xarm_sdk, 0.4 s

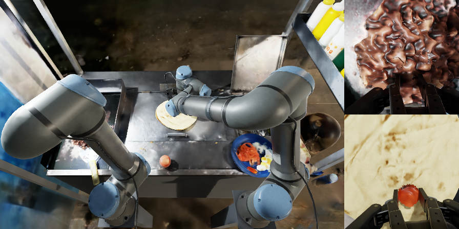R 545 4 247, 1 0 -100, 98 21 0, 37. L 371 590 231, 0 0 -100, -40 -91 0, 32. Camera -114 38 1181, 55 3 -83, 2 -100 -2
right.set_servo_cartesian([544.5, 3.9, 247.5, 179.7, 0.2, 102.4])
right.set_gripper_position(359)
left.set_servo_cartesian([371.0, 590.1, 231.1, 179.9, 0.0, -23.9])
left.set_gripper_position(311)

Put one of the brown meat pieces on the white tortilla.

right.set_servo_cartesian([543.9, 3.6, 246.6, 179.7, 0.2, 102.4])
right.set_gripper_position(439)
left.set_servo_cartesian([370.4, 588.2, 231.5, 180.0, 0.0, -23.9])
left.set_gripper_position(152)
